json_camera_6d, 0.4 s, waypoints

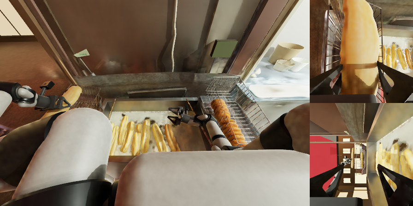R 102 71 747, -90 -30 30, 1 69 73, 90. L -521 16 607, 10 21 97, 99 -10 -8, 75. Base. Camera 841, -2 -68 -73
{"right": {"position": [0.102, 0.071, 0.747], "rotation": [0.428, -0.660, 0.617, 0.012, 0.687, 0.726], "gripper": 0.090}, "left": {"position": [-0.521, 0.016, 0.607], "rotation": [-0.078, -0.972, 0.223, 0.992, -0.099, -0.084], "gripper": 0.075}, "base": [0.000, 0.000, 0.000]}

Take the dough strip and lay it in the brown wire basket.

{"right": {"position": [0.102, 0.071, 0.747], "rotation": [0.428, -0.660, 0.617, 0.011, 0.686, 0.727], "gripper": 0.090}, "left": {"position": [-0.503, 0.105, 0.671], "rotation": [-0.125, -0.962, 0.243, 0.977, -0.161, -0.137], "gripper": 0.073}, "base": [0.000, 0.000, -0.001]}
